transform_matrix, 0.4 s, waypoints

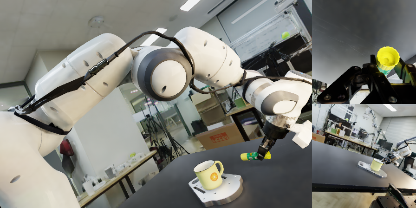R 681 -148 51, 11 69 -71, -99 15 0, 29. Camera -60 -474 378, 71 70 6, 65 -62 -44
matrix: -0.104 -0.989 0.109 0.681 -0.703 0.150 0.695 -0.148 -0.703 -0.005 -0.711 0.051; gripper: 0.029

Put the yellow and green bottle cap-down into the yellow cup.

matrix: -0.141 -0.989 0.044 0.645 -0.934 0.147 0.327 -0.101 -0.330 0.005 -0.944 0.161; gripper: 0.000
